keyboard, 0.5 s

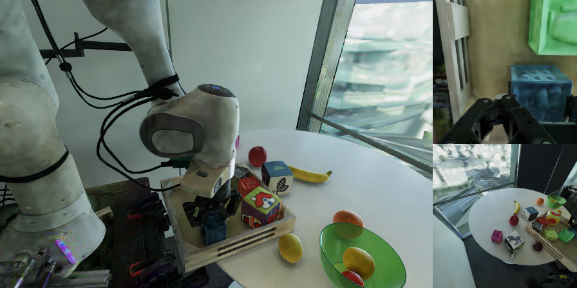R 0 440 373, -1 100 -1, 93 1 38, 49. Camera 480, 1 48 88, 100 -2 0

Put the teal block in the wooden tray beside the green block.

> r1 z29
